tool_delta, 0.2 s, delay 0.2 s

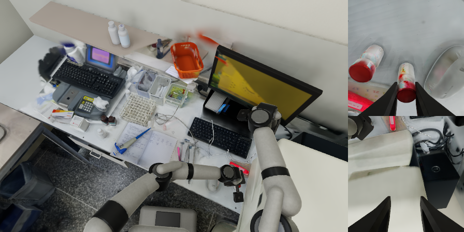R 372 722 314, 32 94 -13, 53 -6 85, 36. L 296 1072 202, -1 100 2, -99 0 -11, 21. Camera 1128, 1 88 48, 100 -1 0

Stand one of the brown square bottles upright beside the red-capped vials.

R500500500500500500501 L505500501500501500522
